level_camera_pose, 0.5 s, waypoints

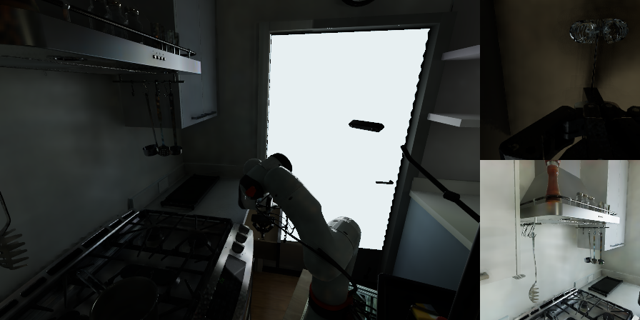R 137 849 1206, 0 100 0, -98 0 21, 2. Camera 694, 0 30 96, 100 0 0
R534712551500600500402500521002

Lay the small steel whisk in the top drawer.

R534714552500600500402500521002
